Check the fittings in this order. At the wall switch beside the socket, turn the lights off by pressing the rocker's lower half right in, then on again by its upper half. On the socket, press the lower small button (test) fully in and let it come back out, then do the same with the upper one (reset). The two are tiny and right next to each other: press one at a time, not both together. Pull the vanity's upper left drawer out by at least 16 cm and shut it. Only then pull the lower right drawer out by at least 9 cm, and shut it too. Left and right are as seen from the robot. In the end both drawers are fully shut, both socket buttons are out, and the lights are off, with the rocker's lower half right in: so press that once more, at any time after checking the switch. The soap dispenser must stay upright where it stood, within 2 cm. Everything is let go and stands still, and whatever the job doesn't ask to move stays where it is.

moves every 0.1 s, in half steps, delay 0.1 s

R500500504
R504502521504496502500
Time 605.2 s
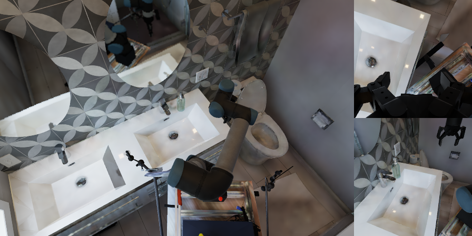C557 R557789434501600498574498433085

R507506546507492503500
R509510573513488505500
R512514596516486504500
R515518616519480506500
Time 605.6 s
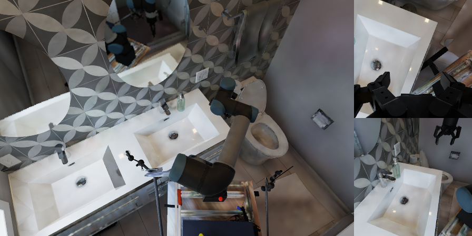C557 R559790446498600506578505438085

R516524634522476505500
R515528647526472506500
R515534658528472505500
R516540665532468507500
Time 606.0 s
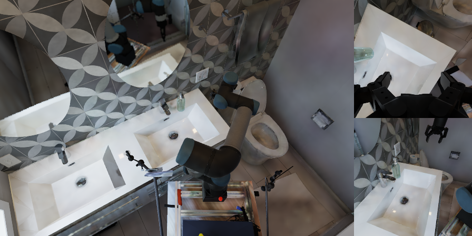C557 R562795476492597523588518456085

R515548668533466505500
R511554667536464502500
R506560665537464500500
R502566659538462498500
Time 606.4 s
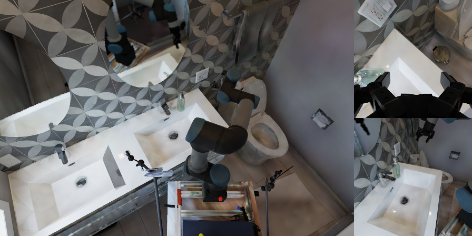C557 R565805507483589542595526482085

R497572648538460498500
R494576636538460496500
R488580623539462495500
R485582609538464492500
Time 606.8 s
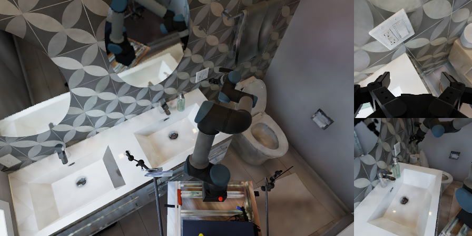C557 R563818532473577558596524513085

R480582591536466491500
R478580575534468490500
R476578559532470491500
R475574546530472491500
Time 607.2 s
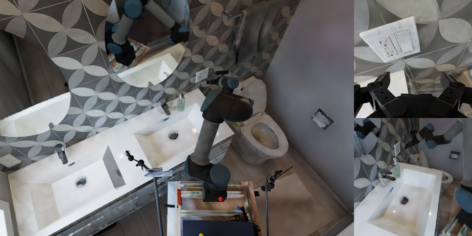C557 R560831546465564568593512536085

R475568533527476492500
R477560525523480492500
R481550516518484494500
R483538510512488496500
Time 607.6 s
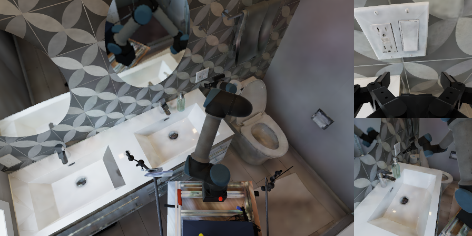C557 R556840550460557572588502547085

R488526504507492499500
R494516500
R496508498
R498506499
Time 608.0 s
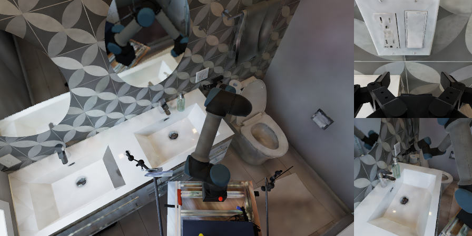C557 R555842551458554573586500550085

R499506497
R499506497
R499506497
R500504500
R500504500
hold
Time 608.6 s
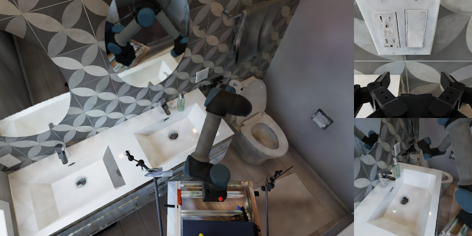C557 R555843551458555572586500550085

hold
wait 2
R497498503500500500460
R496494505500500500460
R493488512500500500460
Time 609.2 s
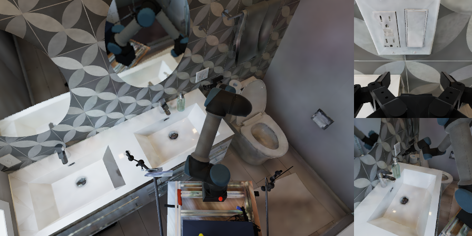C557 R554843551458555572586500550061

R491484516500500500460
R489478521500500500460
R490476520501500498460
R490476520503500499471
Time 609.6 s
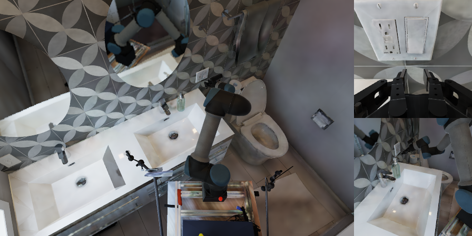C557 R553841554458555572586501550014

R491476518503500499485
R491478516
R492480514
R494482510
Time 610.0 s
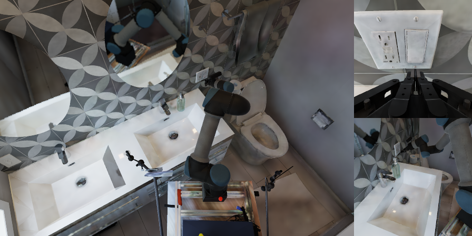C557 R551838557458555572586500550001

R496484509
R498486506
R498488504
R499490502
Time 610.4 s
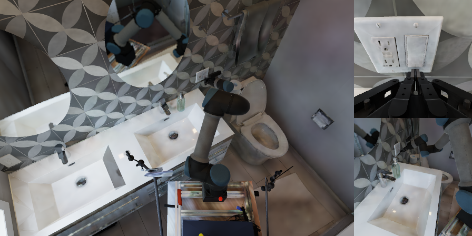C557 R551837558458555572586500550001

R499490502
R499492502
R500494500
R500496500
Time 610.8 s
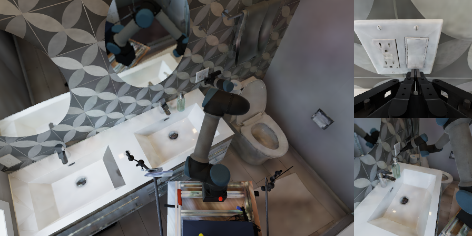C557 R551836558458554572586500550001

hold
hold
R499500502
R498500504
hold
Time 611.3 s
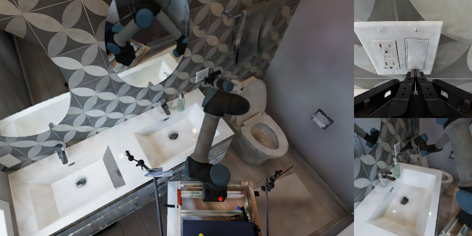C557 R551836558458554573586500550001

hold
R500504500
R499504502
R499504502
R499504502
R500504500
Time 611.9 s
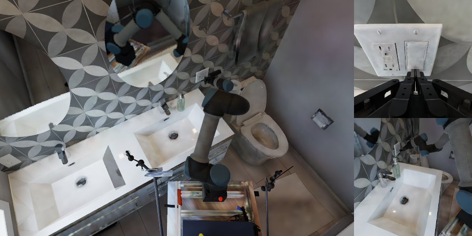C557 R551836559458554573586500550001

hold
R499502502
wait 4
R499502502
hold
hold
R498498499
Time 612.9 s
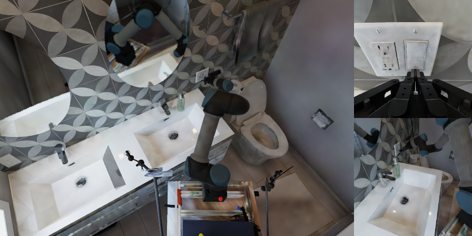C557 R550836559458554572586500550001

R497498501
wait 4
R499500502
hold
hold
R500500500
R500500500
hold
hold
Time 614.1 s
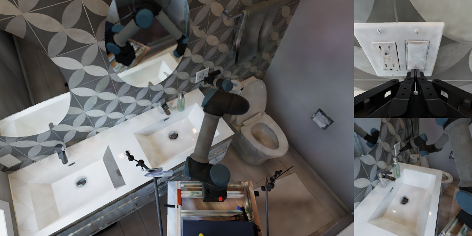C557 R550837558458554572586500550001

R503496499
R503494497
R506488492
R506482490
R506468490
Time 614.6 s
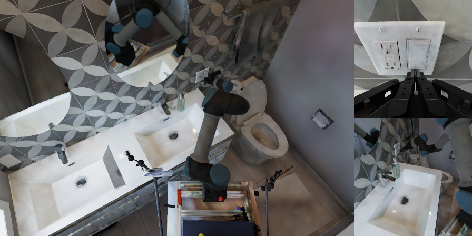C557 R550835557458555572586500550001

R508460492
R505452498
R503452499
R500458504
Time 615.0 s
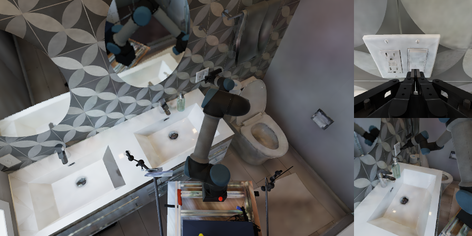C557 R551829557458555572586500550001

R498464506
R498478506
R499486502
R502492501
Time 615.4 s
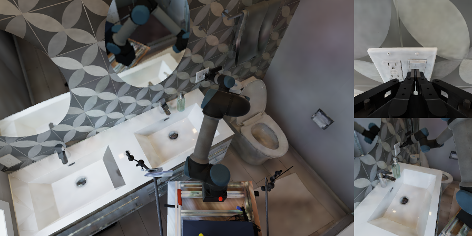C557 R551825557458555572586500550001

R502492501
R500494500
hold
hold
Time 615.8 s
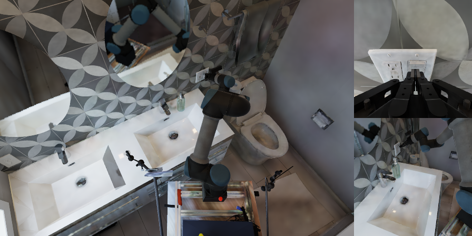C557 R551824557458554572586500550001

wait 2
R501500503
hold
R500500504
R500504504
R500504506
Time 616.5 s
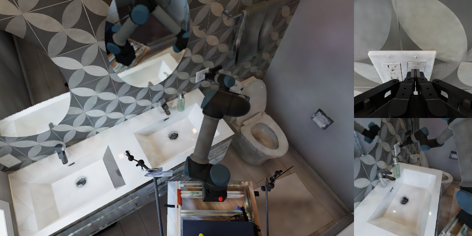C557 R551823558458554573586499550001

R498506504
R498506504
R498506504
R498508506
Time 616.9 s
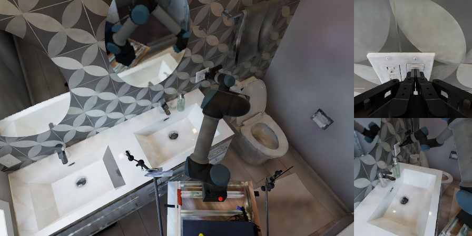C557 R551823559458554573586499550001

R498508504
R498508504
R497508501
R497508501
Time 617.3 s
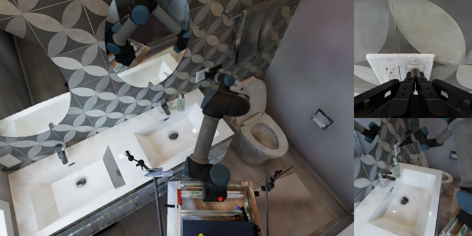C557 R551823559458554573586500550001

R497506501
R499504502
hold
hold
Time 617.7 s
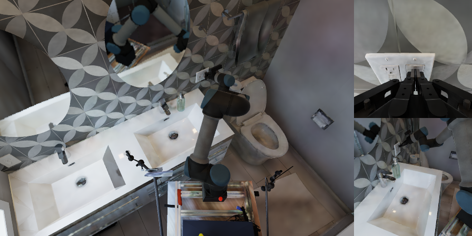C557 R550824559458554573586500550001

hold
R499502502
hold
R500500500
hold
R500498504
hold
R501498498
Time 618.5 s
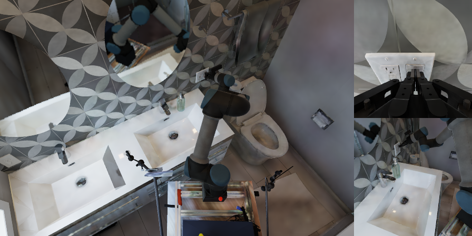C557 R550824559458554572586500550001

R503496497
R505494493
R506490492
R505492493
R503492497
R503494499
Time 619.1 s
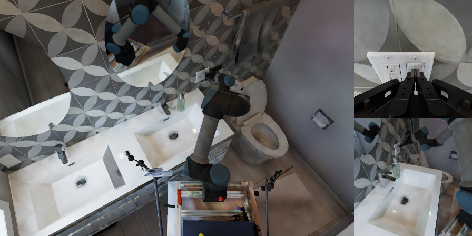C557 R551823558458555572586500550001

R503494499
R503494499
R501496498
hold
hold
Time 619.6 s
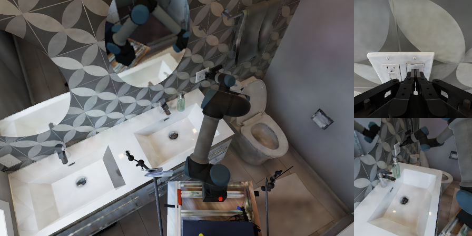C557 R551823558458554572586500550001

R499526502
R499578502
R498602499
R496572498
R496528498
